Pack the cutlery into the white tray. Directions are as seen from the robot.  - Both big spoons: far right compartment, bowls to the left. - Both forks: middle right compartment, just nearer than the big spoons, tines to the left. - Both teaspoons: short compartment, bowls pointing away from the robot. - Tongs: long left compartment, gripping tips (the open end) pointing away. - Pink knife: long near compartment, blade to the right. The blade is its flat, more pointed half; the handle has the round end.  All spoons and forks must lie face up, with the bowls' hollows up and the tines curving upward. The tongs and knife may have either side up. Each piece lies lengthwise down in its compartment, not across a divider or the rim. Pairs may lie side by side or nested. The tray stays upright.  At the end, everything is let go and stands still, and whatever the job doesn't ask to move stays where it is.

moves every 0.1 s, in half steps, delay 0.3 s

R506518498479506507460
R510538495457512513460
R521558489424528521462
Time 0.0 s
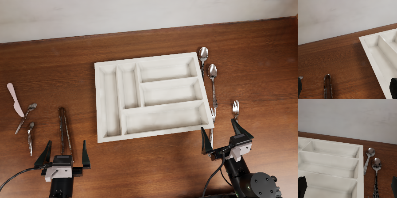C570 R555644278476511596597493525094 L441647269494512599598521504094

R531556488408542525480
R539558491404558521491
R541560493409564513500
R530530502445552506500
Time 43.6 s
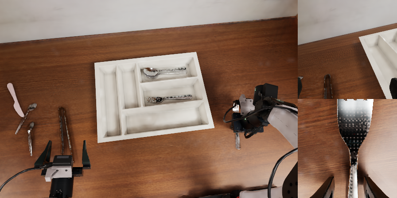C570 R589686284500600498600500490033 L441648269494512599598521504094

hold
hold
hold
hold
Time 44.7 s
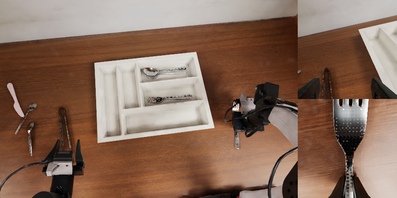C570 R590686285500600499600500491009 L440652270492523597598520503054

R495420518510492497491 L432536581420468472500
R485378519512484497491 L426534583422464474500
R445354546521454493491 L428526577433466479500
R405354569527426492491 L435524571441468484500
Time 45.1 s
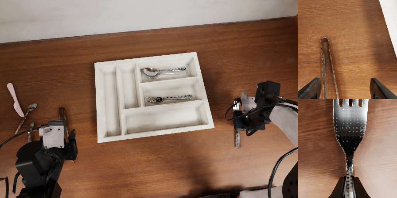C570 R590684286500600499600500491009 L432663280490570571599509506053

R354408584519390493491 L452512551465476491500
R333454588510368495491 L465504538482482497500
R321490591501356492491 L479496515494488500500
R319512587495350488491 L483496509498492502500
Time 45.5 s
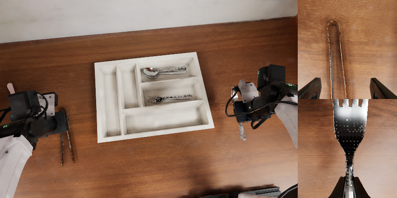C570 R581664293502600506599497516009 L423670291493595532598501519053

R324520583493350487491 L486496505500494502500
R330522582495350490491 L488498505
R363536566493372491491 L488498503
R392550548491394491491 L488498503
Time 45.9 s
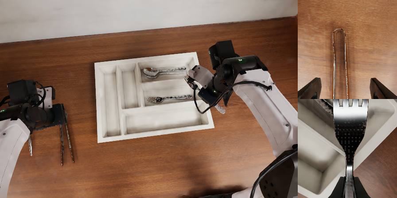C570 R551661310499600508561494579009 L421670293493596527597501523053

R438540522490430493491 L490498503
R467526508494458496491 L494500502
R486506497496478498491
R490498495500488498491
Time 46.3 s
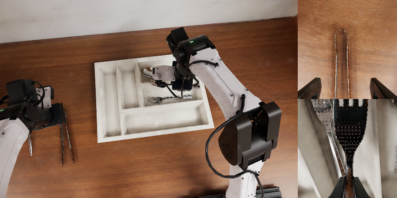C570 R530666322499600503508497600009 L420670294492596527597501524053

R490502493498492498491
R491504491498494498491
R491504491
R491504491
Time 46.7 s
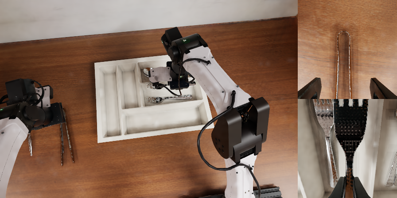C570 R527669324499600501492499600009 L419670294491596526597502525053

R491504491
R494504494
R498504494
R502504496
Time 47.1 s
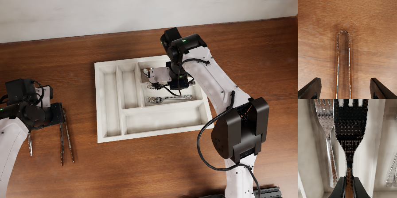C570 R527669324500600501490499599009 L419670294491596526597502525053

R502504496
R502504496
R502504496
R502504496
R502504498
R502504498
R500504498
R500502498
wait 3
R500504496 L501514488492500497500
R500508494500498500491 L500530478486502497500
R498522494 L503558462476502494500
R496530500 L508578448469502492500
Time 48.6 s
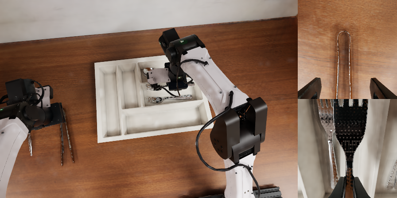C570 R526669323500600500489500599009 L419670294492596526597502525053

R496536504 L512586443465504489500
R496540504 L514584443467504490500
R496538504 L511560457476504492500
R496536504 L508540471486504495500
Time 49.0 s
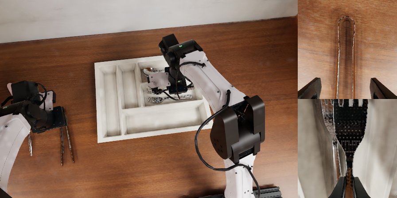C570 R527675321501600498489502599009 L419678289495599515597501526053

R496522504 L508522478492504497500
R496512504 L507516480494502498500
R493502508 L508514478494502498500
R493498508 L508514478494502498500
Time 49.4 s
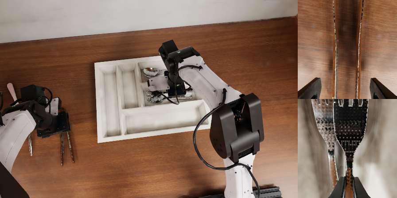C570 R527681321501600499489501599009 L420686285498600504597501526053

R493498508 L507514480494502498500
R493498508 L507514480494502498500
R496498506 L505510486
R498498504 L505506492
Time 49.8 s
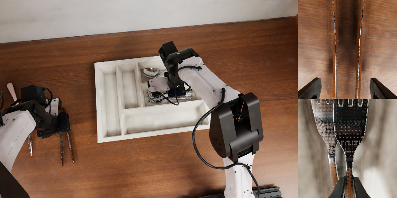C570 R527683321501600498489502599009 L420686285498600504597501525053

L502504496
hold
hold
hold
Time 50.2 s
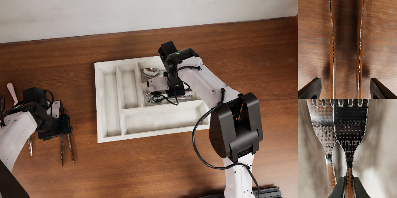C570 R526683321501600500488501599009 L421688283499600501597501525053

hold
R500498502500498500514 L500500502500500500460
R500498502500498500512 L500500502500500500460
R500498502500500500508 L500500502500500500468
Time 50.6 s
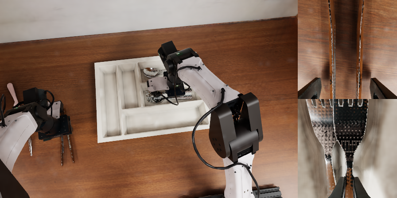C570 R526683321501600500488500599009 L421688282499600501597501525053

L500500502500500500485
L500500502500500500486
L500500502500500500486
L500500502500500500486
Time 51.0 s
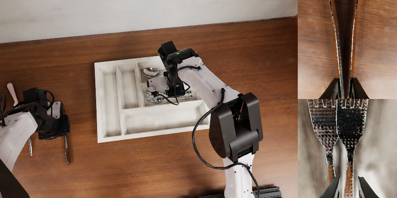C570 R526683321501600500488500599020 L421688282499600501597501525014

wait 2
R495482512504500502500 L497482510504500502490
R493468520508500503500 L495466518506500502490
R495444510504504504500 L495410544516502503490
R498428498500510504500 L495356568526504504490
R494412494495528512500 L516308587554512504490
R490402495495548520500 L541276595580518502490
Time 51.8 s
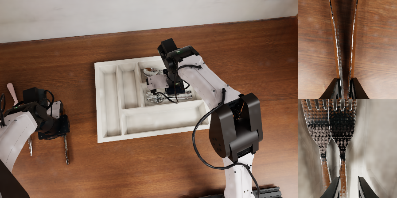C570 R526680323500600502488498599020 L421687282499600500597501525014

R480400501492578533527 L590288583605536496490
R470402502489600543527 L627316573617552488490
R470392504476624552513 L661368550613570484490
R466380502466638558500 L680410537603582483490
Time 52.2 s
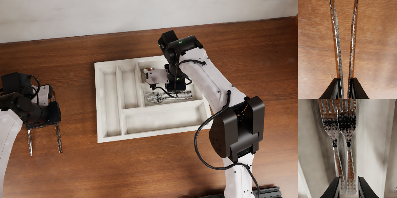C570 R525670321498600496500504600027 L422662295497597526598498520014

R460368503456644559500 L688432532599592489490
R456364499446644560500 L689438526599596495490
R452360499435640561500 L687438520598600503490
R454360497425636561500 L685452519596600509490
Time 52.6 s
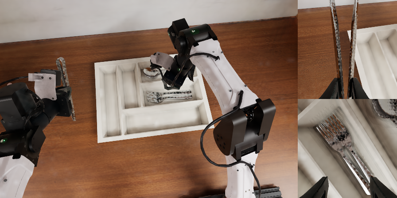C570 R522659322476597492553520583047 L442639310517556581598494483014

R456354495413628560500 L679488521585598516490
R458350493405620561500 L673508525579594522490
R462356495408604557500 L648518529569580521490
R469370492408588553500 L624520527561568518490
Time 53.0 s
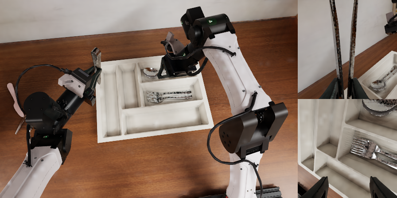C570 R516646323447584490582554521047 L469626320557501582580523444014

R475382492425568545500 L589530514539550515490
R483394491439552540500 L564536509523536512490
R490408493462534529500 L540512497518522507490
R499422488476522522500 L527490492514514503490
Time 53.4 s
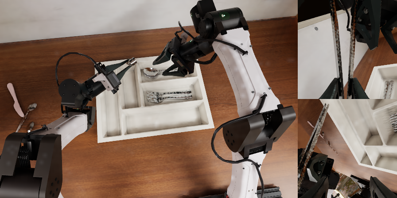C570 R511634323425566489562563453047 L490634328584484552552551431014

R505440490489512515500 L519476489512510501490
R507446490497508512500 L517474493510508501490
R509448493503506510500 L514476495508506501490
R509450493505504510500 L514478495508504501490
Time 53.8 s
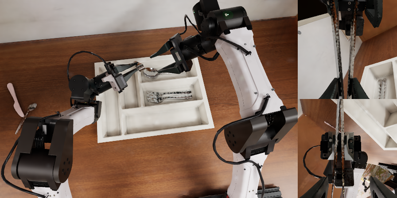C570 R508628323417555489546555430047 L495640329589484542543556429014

R509458493505502508500 L512482495506504500490
R504476494504502506500 L508486497
L502486498
R500508500 L500490500
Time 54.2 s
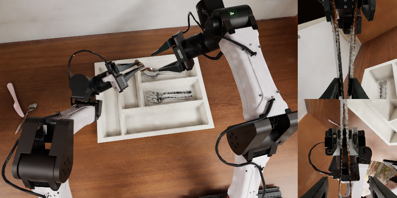C570 R509623322415553491542556428047 L496639328590484540541558430014

R500510500 L500490500
R500508502 L500492500
R500506502 L498492500
R500504502 L500492500
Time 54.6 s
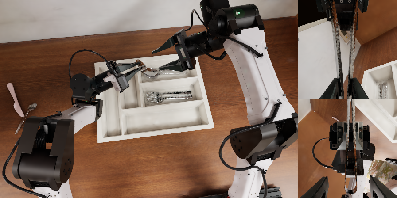C570 R509620322414551493540558429047 L497638328591484538540559430014

R500504502 L498492500
L498492500
L500494498
L500494498
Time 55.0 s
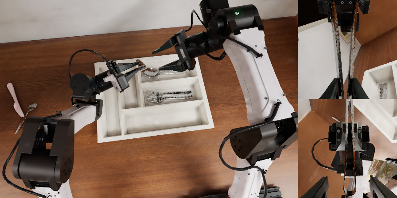C570 R509620322414551492540557429047 L497638328591484538540559430014

L498494500
L500494498
L500494498
L498494500
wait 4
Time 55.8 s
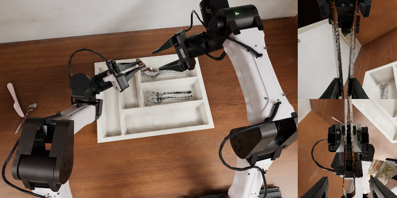C570 R509621322414551492540558429047 L497637328591483538540559430014

R488508497498496502500
R474512494498494506500
R453520491495490510500
R435528483491486515500
R429522477489486517500
R436522475487486515500
R459514481487490511500
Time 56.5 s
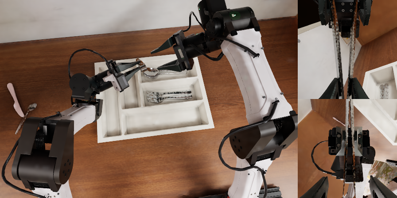C570 R508622323414550493540559429047 L497637328591483538540559430014

R475508490489494507500
R482510495492496505500
R484512497494496504500
R484514497494496504500
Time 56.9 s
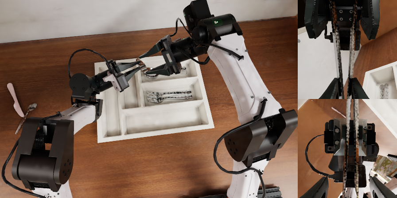C570 R500624320411544487540560431047 L497637328591483538540559430014

R486514495494496502500
R488514497494496502500
R492510497
R496502500
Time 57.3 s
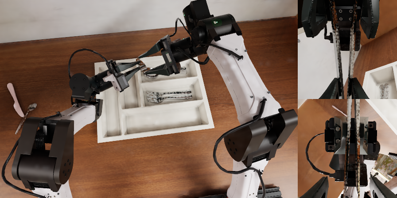C570 R499624320411542486539560430047 L497637328591483538540559430014

R498494498
R500490498
R500492500
R500492500
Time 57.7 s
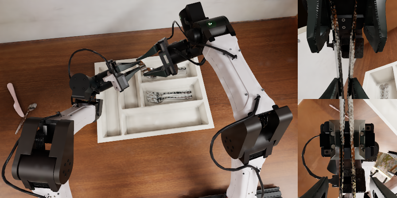C570 R498627320411542483540558429047 L497637328591483538540559430014

R500496500
hold
hold
R500498500502500500460
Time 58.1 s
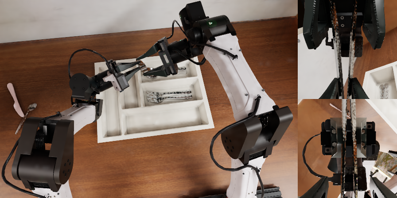C570 R498626320411541483540558429047 L497637328591483538540559430014

R500498500502500500460
R500498500500500500475
R500498500502500500484
R500498500502500500484
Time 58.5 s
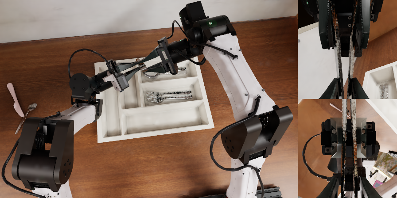C570 R498626320411541483540558429021 L497637328591483538540559430014

R500498500500500500484
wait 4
L500502500500500500536
L500502500500500500536
L500502500500500500525
L500502500
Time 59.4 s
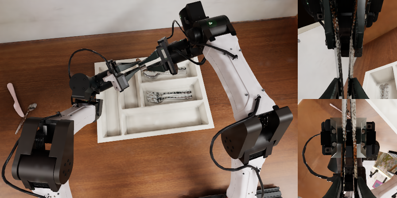C570 R498626320411541483540558429017 L497637328591483538540559430019

hold
hold
hold
hold
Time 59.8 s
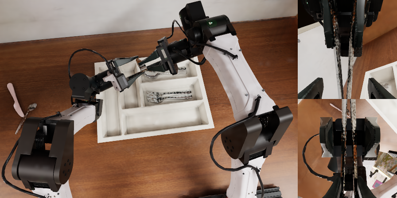C570 R498626320411541483540558429017 L497637328591483538540559430048

hold
R508498503 L486504493498498500500
R516494503 L471508486
R526490506504500500490 L434518467490488501500
R535492511 L399528457480478503500
R512502495517492481490 L373532449468462500500
R491510481533484464490 L366536444460448497500
R453558462555468434490 L348550437448430494487
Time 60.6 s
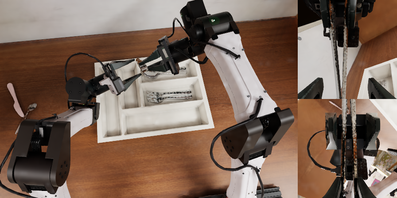C570 R499623318411542482541558430017 L491638325590485542542558430048

R414606444567456409490 L328556435440414496487
R396652436578450391490 L308560434436404499493
R404676447587452384490 L300558431436400503500
R424690466594458389490 L297560429433402509500
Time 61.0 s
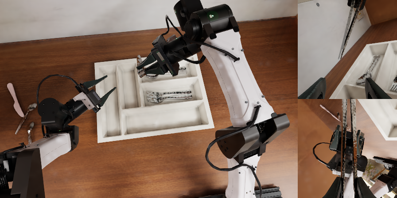C570 R494622312422560481559560446017 L469645314574499567563537431039

R443702480594464393490 L295564423429404511500
R482678501575478411490 L293564421427412513500
R511644517557488428490 L289552425425418515500
R532584534539500455490 L302540434431430517500
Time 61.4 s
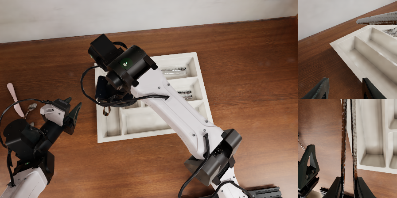C570 R471640297458591494591541490017 L442653302538530587589513456036

R537540545528506472490 L318542437433440515500
R533518537517506483490 L356550443439456510500
R526514530513506487490 L383548451447466506500
R522516524509506489490 L424532468466480506500
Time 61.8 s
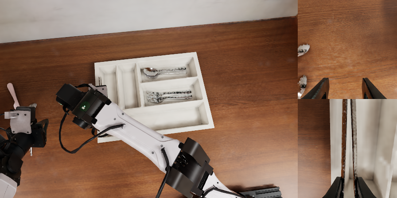C570 R463664290491598518599507514017 L407663287497572570600503501036

R520516522509506491490 L451524480480488505500
R519516517507506492490 L475520488488494501500
R515516511502504494490 L485520491490498499500
R511508509 L490520493492498499500
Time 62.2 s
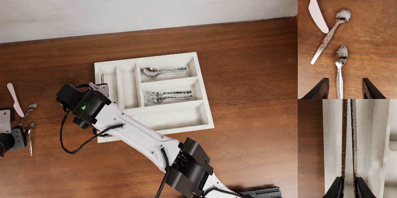C570 R464664292494597523599503514017 L391667281485586549598507518036

R506504506 L492520493492498499500
R502504502 L492520493492498497500
L494520496494500498500
R498504498 L494516496
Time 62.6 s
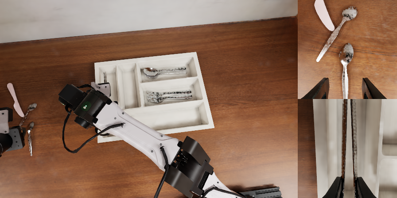C570 R466665294497597525599500513017 L390668280484587547598508519036

L496508498
L496504498
L498502500
hold
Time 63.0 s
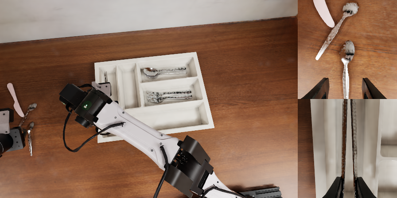C570 R466666294497597525599499512017 L389670279484588545598508519036

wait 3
R500502502 L498514500496500498500
R502506506 L496528500494502496500
R503524508 L494556498491504491500
R505542508498502498490 L494574498489504489500
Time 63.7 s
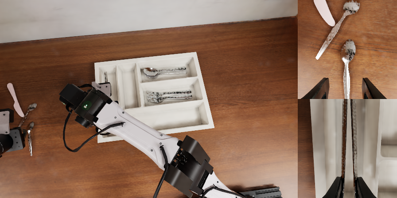C570 R466666294498597525599499512017 L389670279484588544598508519036

R506556502 L498576500489504489500
R504562500 L504570500491504489500
R504558498 L504546502494502494500
R506552496 L502530504
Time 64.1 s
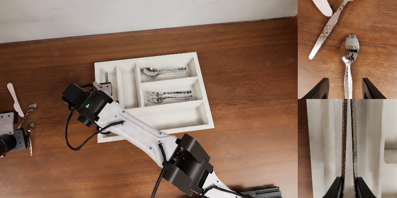C570 R466669296497597525599500511017 L388678278488591540598505518036

R504530498 L502512506
R504516498 L504508504500500498500
L504504502
L504504502
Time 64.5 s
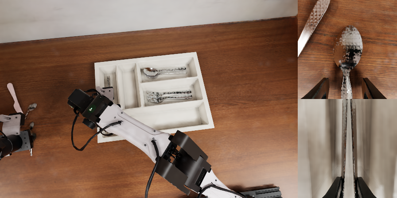C570 R466680296498597525599499511017 L388688278492593535599502517036

L506504500
L506504500
L506504500
L506504500
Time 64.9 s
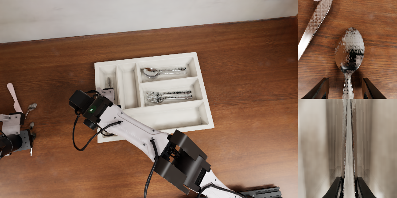C570 R466681295498597525599499511017 L387688278492593535599502517036

L506504500
L506504500
L506504500
L504504498
L504504498
L504504498
L504504498
L504504498
L504504498
R500498500500500502514 L504504498500500498464
R500498500500500502512 L504504498500500498464
R500496500500500500509 L506504496498502498487
R500492500 L506504494498502498490
R498492500 L504504496498500498490
R498492500 L504504496498500498490
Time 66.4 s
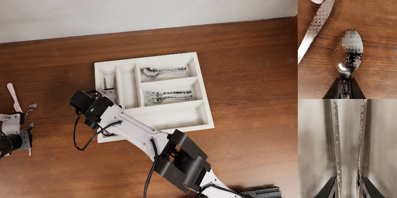C570 R467682295498597524599499511028 L387688279492593536599502517010

R498492500 L504504496
R498494500 L504504496
R488476505504500504500 L498484502502500500490
R477458510505500508500 L493464508504500502490
R475426508503502512500 L503424510506498500490
R482408505499506514500 L507384515510494501490
R496398502490522531500 L531352536529478492490
R504390506482536551500 L551330568547462485490
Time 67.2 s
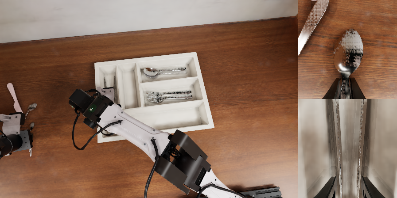C570 R466679296497597525599500511028 L389688278496594534599499516010

R523388512468552578515 L606348592557446456490
R531390516459562599515 L645376599561436428490
R540402507446558606508 L680404595550436395490
R541412493438548608500 L696410586535442370490
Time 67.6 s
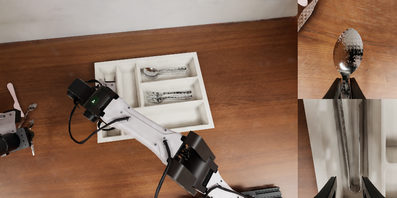C570 R466666297485597520599515500032 L398673280502591541596486526010

R533420482432530607500 L700406587514454357490
R532418476430518605500 L703400581499468348490
R532414474435502598500 L699402575475484350490
R532412470437490590500 L694422562451502352490
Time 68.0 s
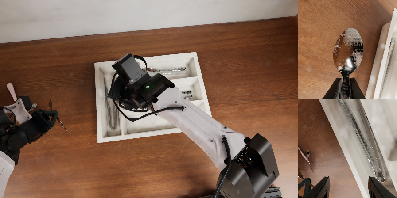C570 R476651306440578519570562464043 L425662297527571565568438540010

R527420466449482572500 L661434550443512378490
R523434462456476555500 L627422547449514402490
R513452461467478536500 L578426534465510435490
R504464466478482522500 L545438521477508460490
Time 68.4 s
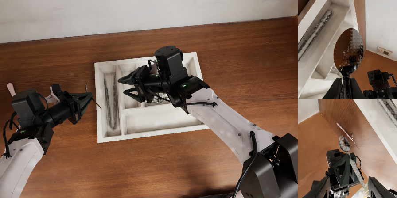C570 R483641310410542511529577443043 L457654310565544562509414551010

R502480472485488513500 L519450513491504479490
R502488478491492507500 L509452515503502490490
R503492482496494506500 L505456514508500497490
R503492486498496504500 L505458516512500499490
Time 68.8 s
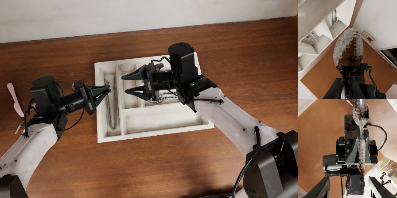C570 R485635308403525500519572434043 L470650314581531550485429569010

R503492488 L503458516514500501490
R503490492 L503460516514500501490
R502490494 L501466512512500503490
R502492496 L501474508508500503490
